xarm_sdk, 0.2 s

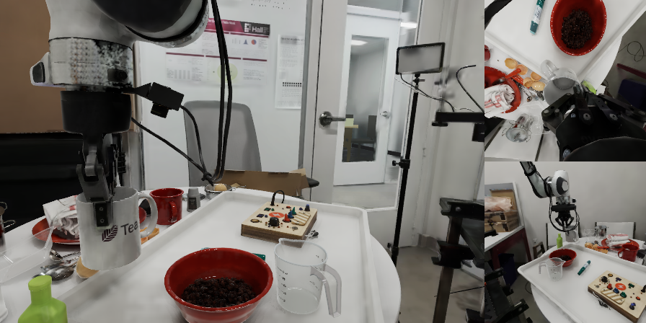R 659 220 165, 0 0 -100, -65 76 0, 5. Camera 348 474 310, 40 -90 -18, -91 -41 2
arm.set_servo_cartesian([659.2, 220.1, 165.1, -179.9, -0.2, -139.8])
arm.set_gripper_position(55)

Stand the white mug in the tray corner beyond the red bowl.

arm.set_servo_cartesian([664.1, 223.0, 154.9, -179.9, -0.2, -139.8])
arm.set_gripper_position(3)
